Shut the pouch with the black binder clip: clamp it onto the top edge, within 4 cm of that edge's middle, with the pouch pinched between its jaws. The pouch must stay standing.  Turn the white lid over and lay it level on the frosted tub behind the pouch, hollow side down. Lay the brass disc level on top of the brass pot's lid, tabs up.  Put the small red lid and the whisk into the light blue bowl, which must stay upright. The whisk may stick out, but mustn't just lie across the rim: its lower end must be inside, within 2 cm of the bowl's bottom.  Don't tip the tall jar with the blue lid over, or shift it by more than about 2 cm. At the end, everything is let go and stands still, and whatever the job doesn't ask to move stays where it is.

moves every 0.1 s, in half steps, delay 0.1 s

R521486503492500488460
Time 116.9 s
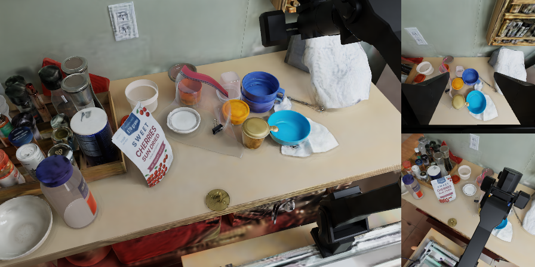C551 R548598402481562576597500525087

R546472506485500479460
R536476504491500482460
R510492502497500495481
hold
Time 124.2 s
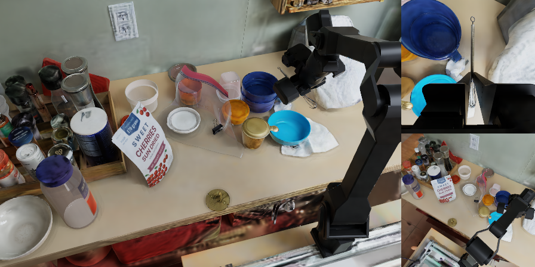C551 R570656414500592540588481544004

R486496460511534526500
R484498452511538530500
R483502448512540532500
R483504448510538533500
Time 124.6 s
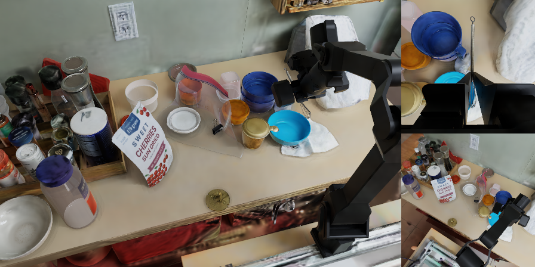C551 R567656406494588547598495521004

R484506455509534531500
R486506464506528526500
R493504477505518515500
R497502490503506505500
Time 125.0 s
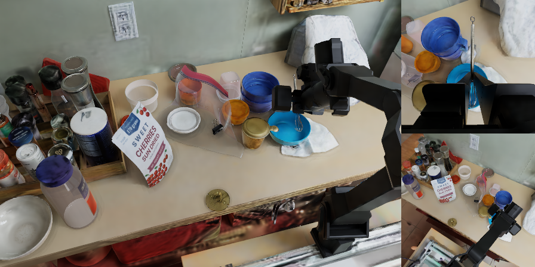C551 R564656398489584554599513499004

hold
hold
hold
hold
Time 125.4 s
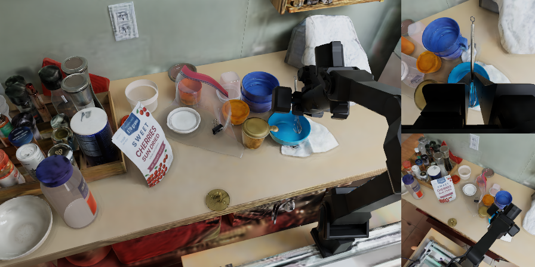C551 R564657397489583554599514498004

R500508500497506499500
R498526505496520497500
R497544508495534494500
R496552506495542491500
R496546505500538491500
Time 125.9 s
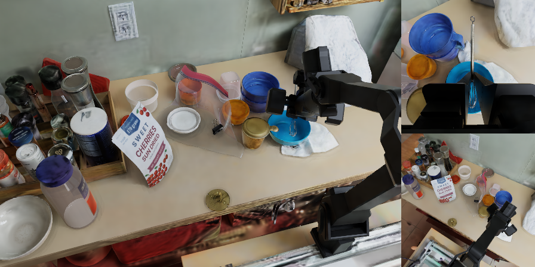C551 R564662398500585553598511483004

R498532501501526493500
R500514500501512497500
hold
hold
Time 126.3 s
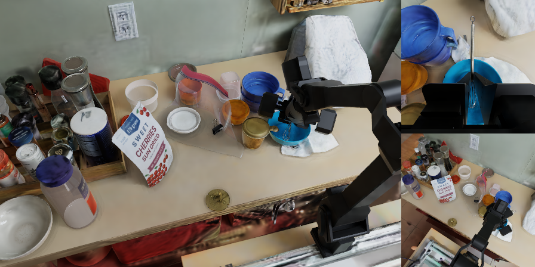C551 R563667398511584553594508468004

hold
hold
R500500500500500500527
R500500500500500500527
R497478486500500500517
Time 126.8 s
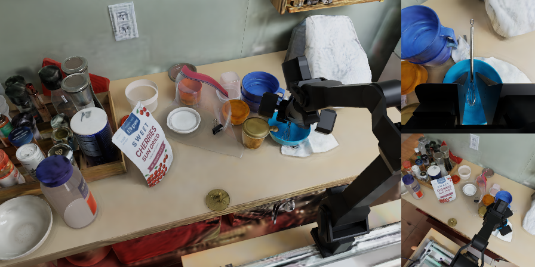C551 R563667398511584553594508468023

R495458473
R467438479499494503500
R439426491499490507500
R419426492498488510500
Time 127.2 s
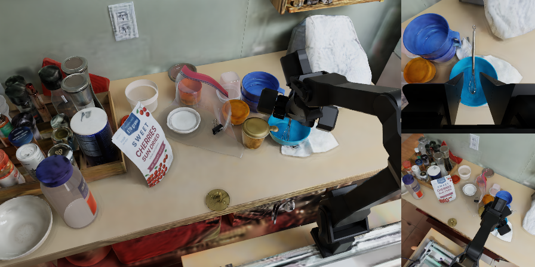C551 R559659395509585553595508470030

R417432486497488508500
R415434483497488508500
R415436483497490508500
R450462490498494505500
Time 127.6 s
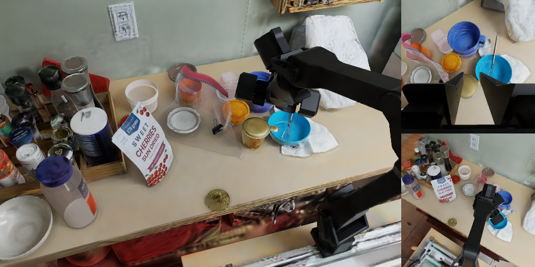C551 R542645392500586552597514478030

R485488497
hold
hold
R488500504499498503500
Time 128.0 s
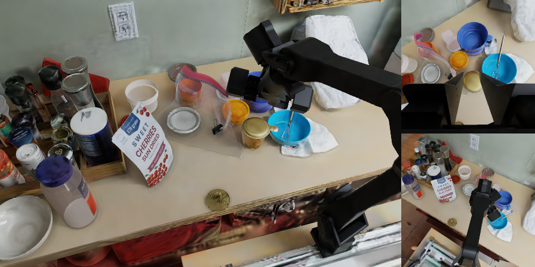C551 R538642391498586551597515480030

R467502515496492506500
R431504528494486510500
R399508540492478515500
R372516545489472519500
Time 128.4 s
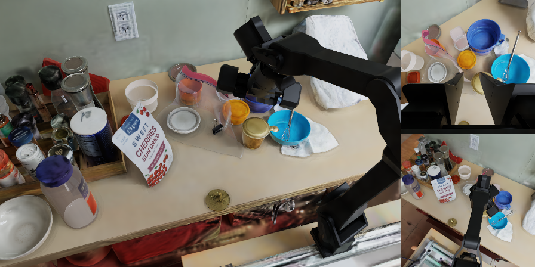C551 R526643396488587547597520487030

R355526545486468521500
R342538538486466521500
R342546529487468522500
R348552519487468522500
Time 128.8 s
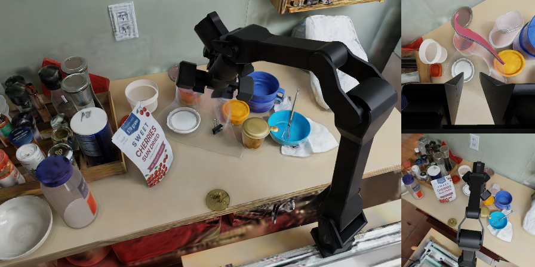C551 R500650403469588535595532504030

R363556509487470518500
R386550500488474515500
R412542495490480512500
R446524496496488509500
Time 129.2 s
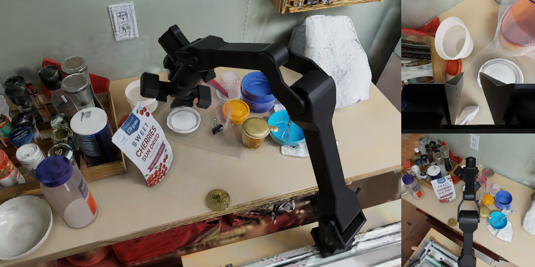C551 R472662404452586517587545519030

R479510499500496504500
R495500498
hold
hold
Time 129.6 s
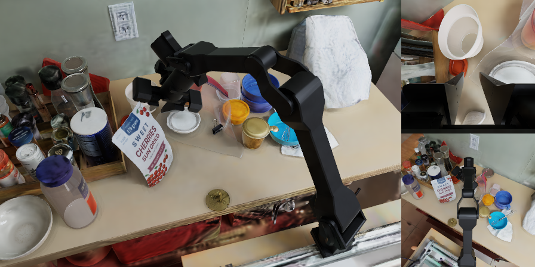C551 R470664404450585517586546520030

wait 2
R491506500494508496495
R480512501490516494495
R477514498490518494495
R477514498492518493495
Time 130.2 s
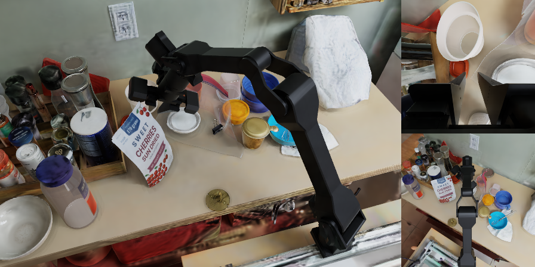C551 R467665404454587517589545512023

R476514501493518495495
R478514500493518495495
R487510500495512496495
R488506499495510496495
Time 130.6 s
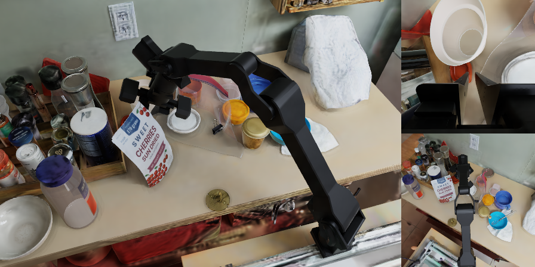C551 R463668404459590518591541499009

R487508500494510496495
R484510499494512496495
R487510500494512496500
R487508502495510496500
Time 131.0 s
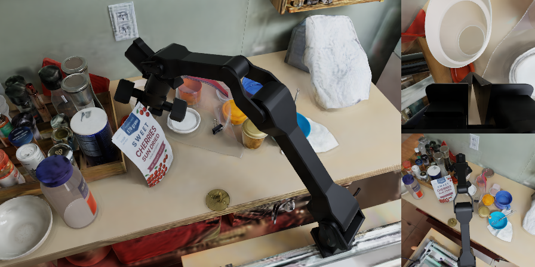C551 R460670404463591517592539491000

R492508502495508496500
R491508500496508497500
R491506500496508497500
R491506500496508497500
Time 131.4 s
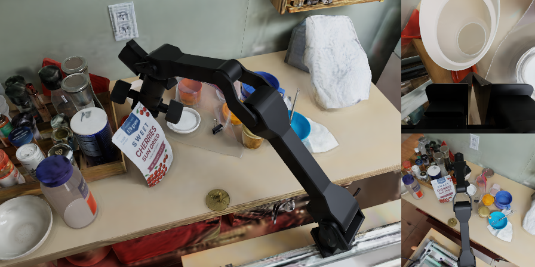C551 R458671404466593516592536485000

R491504500496506497500
R494506501499506498500
R493504499499506498500
R494506501496506497500
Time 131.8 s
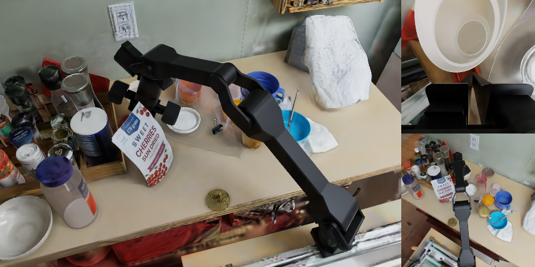C551 R457672404469594516592534480000

R494504501496506497500
R497508499
R498508501
R499510498
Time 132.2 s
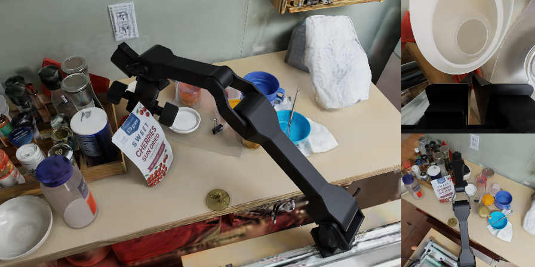C551 R456674404470594516591533476000

R500508500
R502512499
R502510499
R502508499
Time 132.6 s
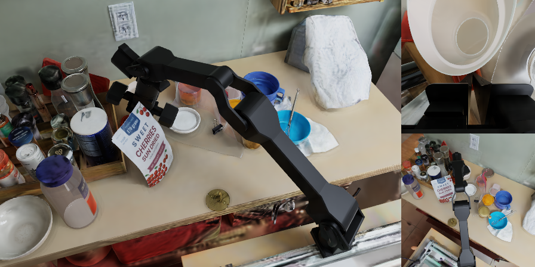C551 R456674404469594517591534476000

R501508497
R501508497
R501508497
R502508499
R501508497
R502508499
R502508499
R507510487494496496500
R510512475489492497500
R513514469486490494500
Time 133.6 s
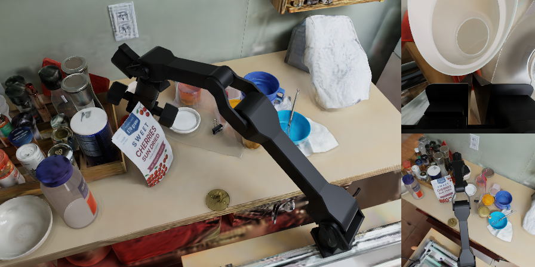C551 R456674403469594514592533478000

R513514469486490494500
R512514471488492495500
R515514472488492495500
R520514469485492492500
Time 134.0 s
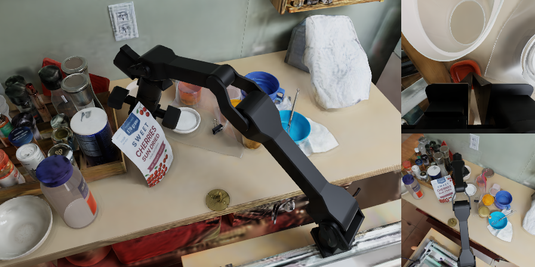C551 R458674398470595506593531481000

R520512469485492492500
R519512468485492492500
R517514476488492495500
R519512477488492495500
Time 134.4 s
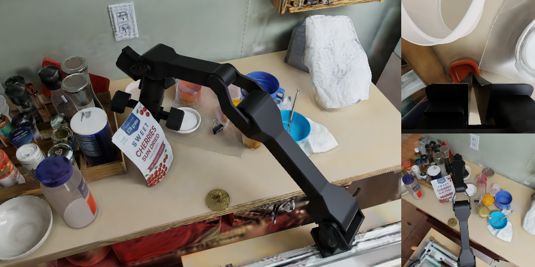C551 R461674393473596496595526484000

R524512477486492494500
R529514474484492490500
R530512476485490492500
R522512482488492495500
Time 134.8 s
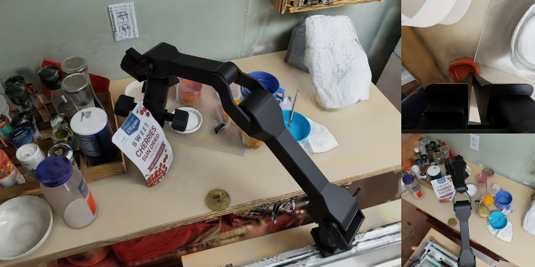C551 R465674389475596487596523487000

R525514483487494493500
R530512485487494491500
R533510485486492494500
R530512485486490494500
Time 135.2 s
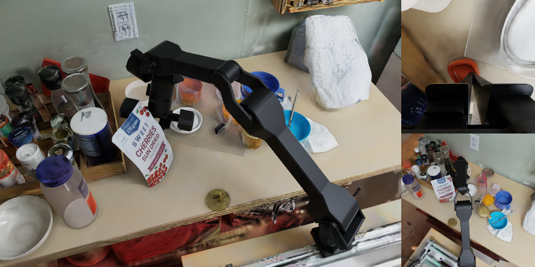C551 R469674386479595479598520490000

R527512486487492493500
R527512491489494492500
R524512494490496494500
R524512494491496496500
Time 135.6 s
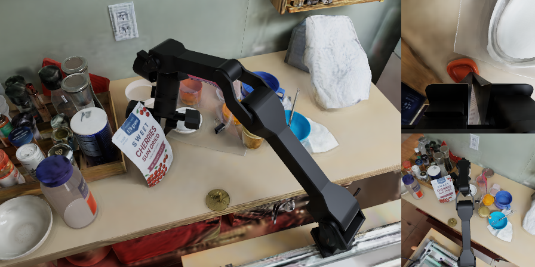C551 R474673384482594470598517494000

R521512494493496495500
R521514496493496495500
R521512496493496495500
R518512495493496495500
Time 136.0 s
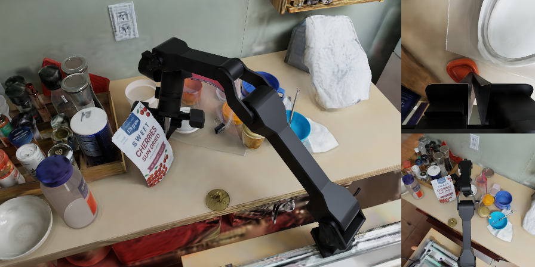C551 R476673384483593466599516495000

R516512496495498494500
R516512496495498496500
R514512497495496496500
R516514496495496494500
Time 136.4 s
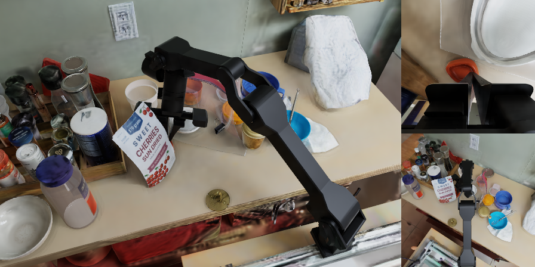C551 R479673384485592464599515497000

R514512497495498496500
R511510499
R508512498
R506500499
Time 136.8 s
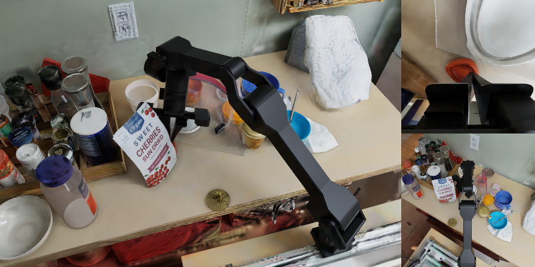C551 R480673383486591462599515498000

R506490499
R504494500
hold
hold
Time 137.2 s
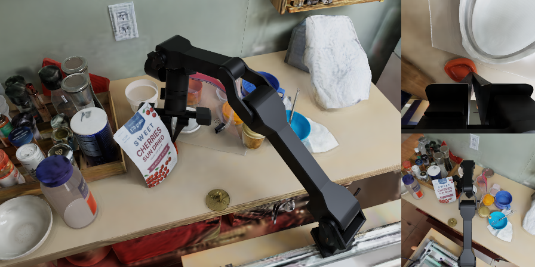C551 R481673383489591461599511498000

hold
hold
R496498502501508497540
R493496504503514496540
R493496504503516496540
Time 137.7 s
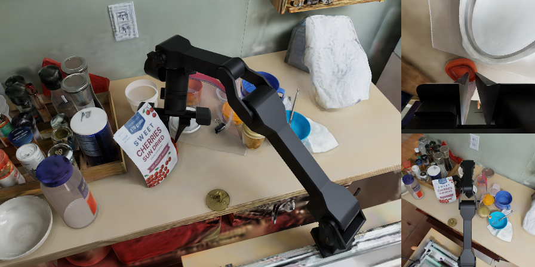C551 R481673383488592462599511495022

R495496503501514497540
R495498503501514497536
R496496505501514497522
R493496504501514497500
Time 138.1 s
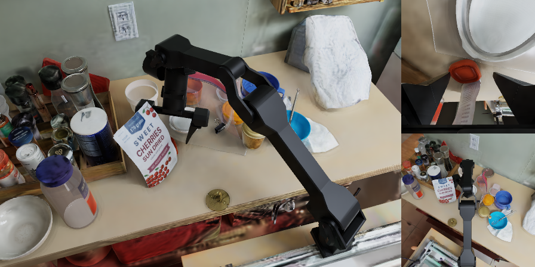C551 R480672384486592464598509485085

R493494504502514495500
R493494504503516496500
R493496504501516497500
R495498503500516496500
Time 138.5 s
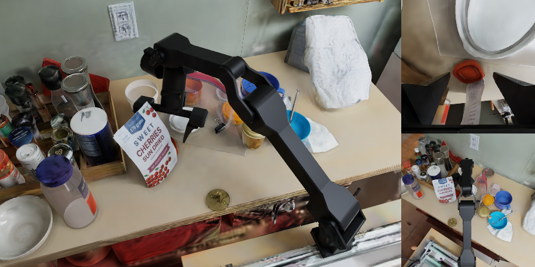C551 R478671385485593467597507475084

R493494504501516497500
R496498500501508497500
hold
hold
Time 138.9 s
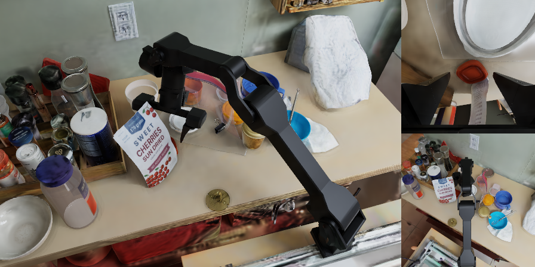C551 R477671386484594469594505467084

hold
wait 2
R499516494496502497500
R492546479490502494500
R492554475487502493500
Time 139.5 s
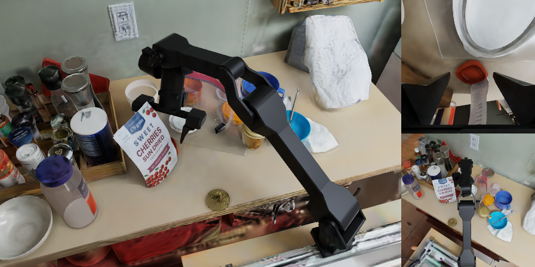C551 R477673385485593468594504467084

R494532483494500496500
R495512491
R497510495
R499510494
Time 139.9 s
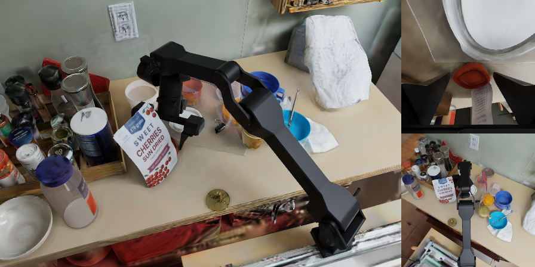C551 R476676383486593466594501466084

R499510494
R498510492
R499510494
R499510494
R496510493
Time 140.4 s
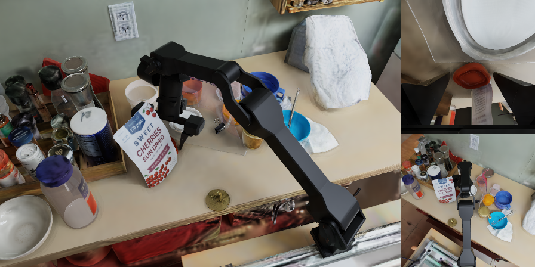C551 R476676383486593466594501466084

R499510494
R499510494
R499510494497500499495
R499510494497500499495
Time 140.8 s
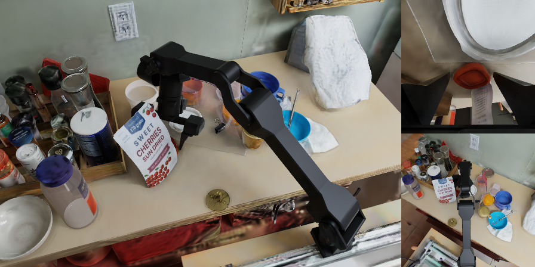C551 R476676383487593466594501466083

R498510492496500497492
R497510495497498499492
R495510496498498501495
R496506493496498502492
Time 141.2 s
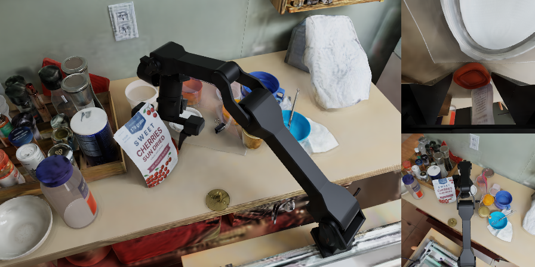C551 R477676383487593466594500466074

R502506495497500499495
R500506496497500499495
R499508494497500499506
R499508494
R500506496
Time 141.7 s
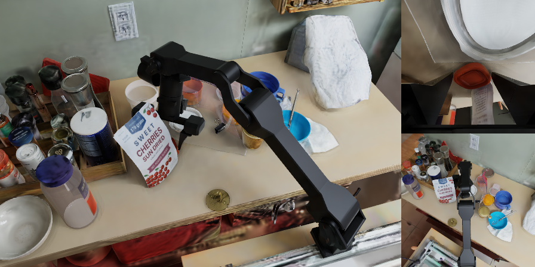C551 R476676383486593465594501466073

R500506496
R499506494
R499506494
R500508496
R499508494
R497494504503500501500
R497482511507500505500
R496464522512502510500
R495448530514504513500
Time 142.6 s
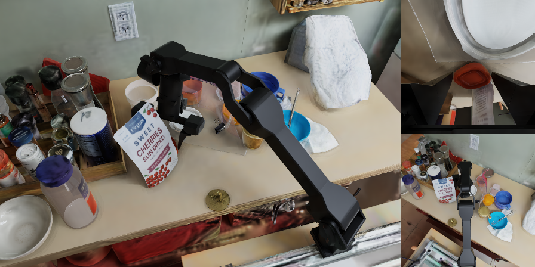C551 R476675384485593467594503466073

R493434539517506516500
R491426545521504519500
R517418538522508516500
R548416532522514513500
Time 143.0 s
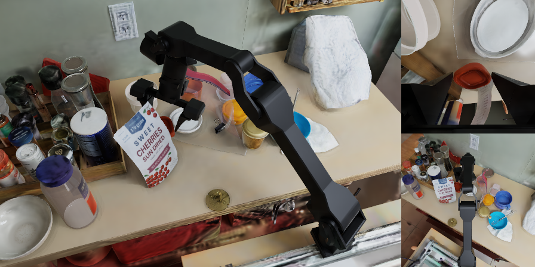C551 R476660392472594481591520463073

R568418519522516511500
R572422513520516512500
R575424507520516512500
R577424506520516512500
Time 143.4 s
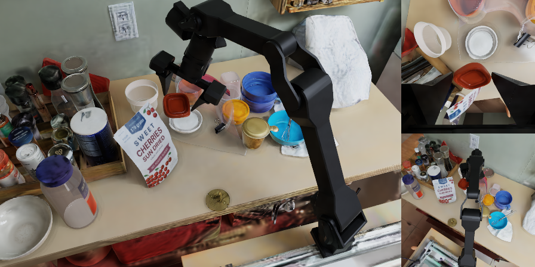C551 R490644396463593498584533457073

R579426505522516511500
R580426502520514512500
R550456501513508507500
R516486501
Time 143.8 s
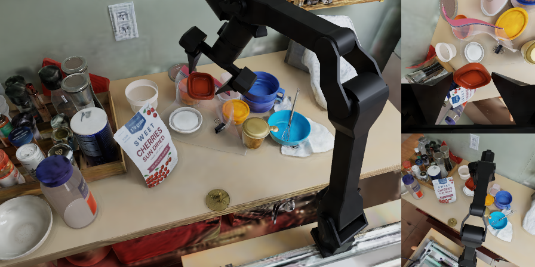C551 R504630397457589513577544454073

hold
hold
hold
R517508507498504496500
R562530525495514489500
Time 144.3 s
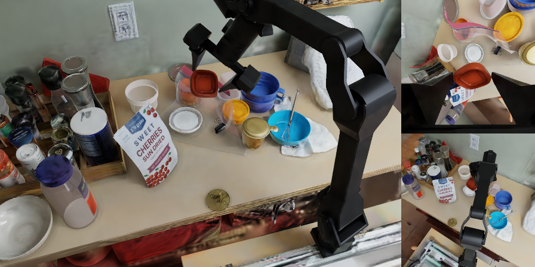C551 R504630397457589513577544454073

R622560541488526477500
R671580541481534472500
R700588522476538470500
R702584496470538473500
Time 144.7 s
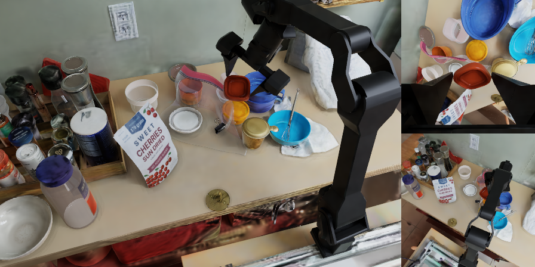C551 R536645404476596509570524433073

R682572474469532475500
R644554465473526482500
R587532472484516490500
R533512485494506496500
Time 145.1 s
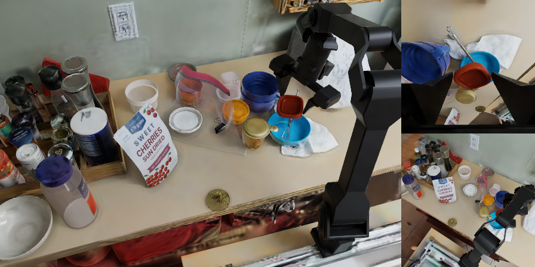C551 R563655400489599496560504420073

R505502497
hold
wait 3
R494512492
R480540479502494499500
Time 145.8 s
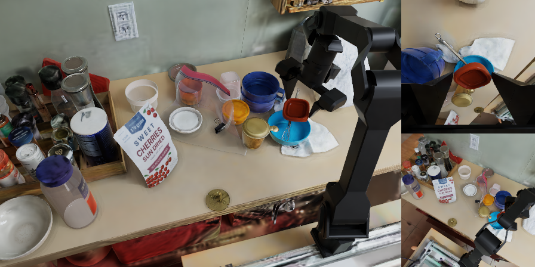C551 R565657398489599495559502419073

R470560464504492498500
R476552465504494498500
R491524482
R498504496
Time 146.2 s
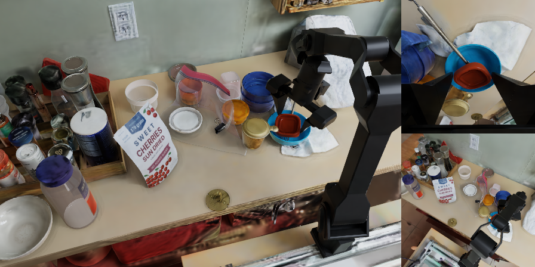C551 R561666393490599497562503422073

hold
hold
hold
R501498502500500500514
R500500500500500500509
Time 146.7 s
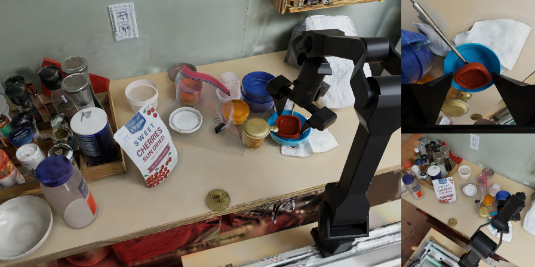C551 R561666392490599496562503422075

hold
R499500498498500501495
R500500500498500501505
hold
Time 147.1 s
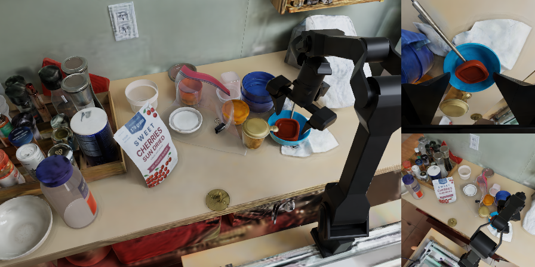C551 R561665392490599496562503422080

hold
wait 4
R503474501
R502450499
R502460499
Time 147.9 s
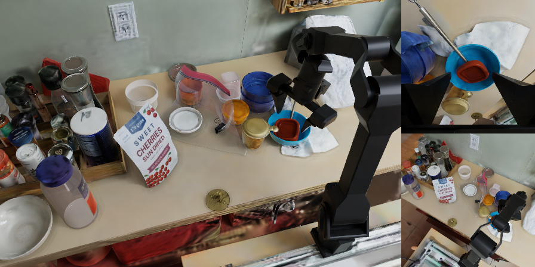C551 R561663393490599496562503421080

R502486499
hold
hold
hold
R468474503506496490464
